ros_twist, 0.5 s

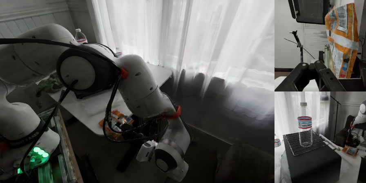R 319 -112 24, -28 96 6, -1 5 -100, 48. Camera 197 -503 565, 42 65 -63, 81 -59 -7

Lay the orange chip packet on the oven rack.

twist: {linear: {x: -0.001, y: -0.001, z: 0.000}, angular: {x: 0.00, y: 0.00, z: 0.00}}
gripper: {position: 0.022}
